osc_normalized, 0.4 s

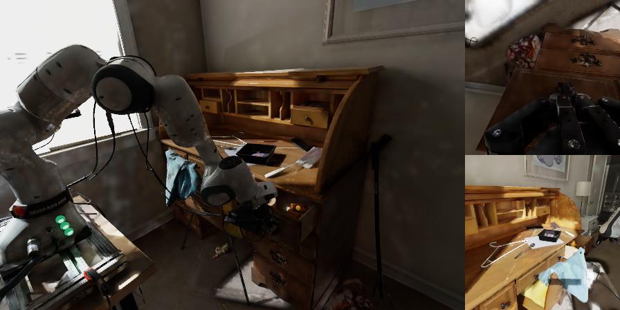R 521 -436 78, 37 -19 -91, 7 98 -18, 1. Camera -58 -791 666, 69 62 -38, 64 -76 -7

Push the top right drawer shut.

[0.366, -0.033, -0.009, -0.008, -0.151, 0.031, 1.00]
